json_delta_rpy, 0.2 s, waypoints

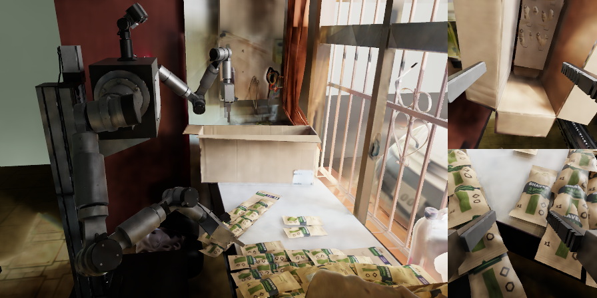R 332 -240 59, 66 27 -70, 38 -93 0, 62. L 397 405 312, 1 -1 -100, -1 -100 1, 92. Camera 167 -1147 717, 13 93 -34, 99 -14 0

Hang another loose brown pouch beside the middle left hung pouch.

{"right": {"position": {"x": 38.5, "y": 1.2, "z": 1.6}, "rotation": {"roll": -0.2, "pitch": 0.4, "yaw": -12.3}}, "left": {"rotation": {"roll": 0.0, "pitch": 0.0, "yaw": -0.1}}}
